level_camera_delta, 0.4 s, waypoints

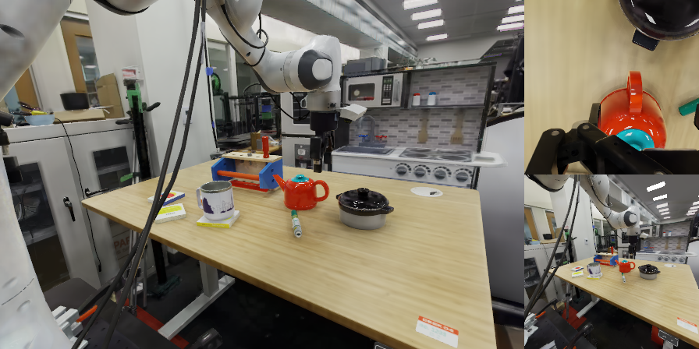R 167 219 757, 1 100 2, -49 2 -87, 88. Camera 348, -2 29 96, 100 6 0

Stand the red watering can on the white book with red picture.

R503510501498500500501
